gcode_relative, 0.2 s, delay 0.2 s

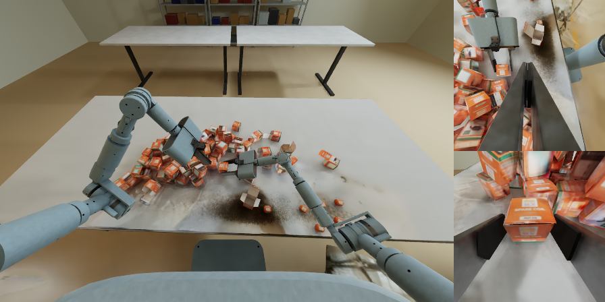R 571 13 28, 12 86 -49, 99 -14 -1, 66. L 480 85 235, -11 -48 -87, -97 23 0, 0. Base. Camera 170 2 717, 60 0 -80, 0 -100 -1

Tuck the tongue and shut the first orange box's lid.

T1 G91 G1 X-2.3 Y-13.9 Z12.0 A0.1 B0.1 C0.0 S65.8
